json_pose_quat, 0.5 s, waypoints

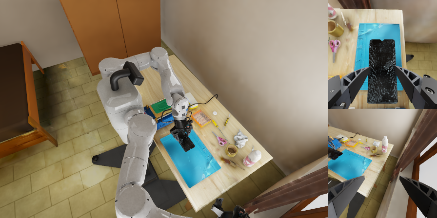R 211 -621 254, 63 32 -71, 45 -89 0, 89. L 244 -190 129, 0 -36 -93, -100 -5 2, 72. Camera -88 -580 1108, 27 52 -81, 89 -46 0
{"right": {"position": [0.211, -0.621, 0.254], "rotation": [0.088, -0.898, -0.215, -0.373], "gripper": 0.089}, "left": {"position": [0.244, -0.190, 0.129], "rotation": [0.131, 0.712, -0.678, 0.126], "gripper": 0.072}}

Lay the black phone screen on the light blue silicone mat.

{"right": {"rotation": [0.088, -0.899, -0.209, -0.376]}, "left": {"position": [0.239, -0.268, 0.016], "rotation": [0.131, 0.707, -0.684, 0.123], "gripper": 0.056}}
